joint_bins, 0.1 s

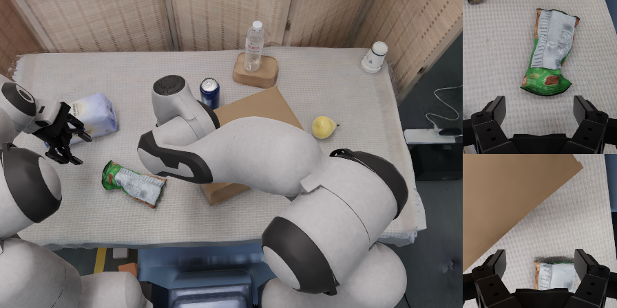R joints 3 5 36 -132 3 130 95, 376 68 163, -14 1 -99, -96 24 14, 70. L joints 10 9 16 -129 -25 113 93, 429 365 151, -17 -47 -87, -98 17 10, 69. Camera -17 -47 1121, 40 -2 -92, -2 -100 2

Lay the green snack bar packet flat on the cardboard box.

132 133 128 127 120 133 139 211 128 129 127 125 128 134 132 209
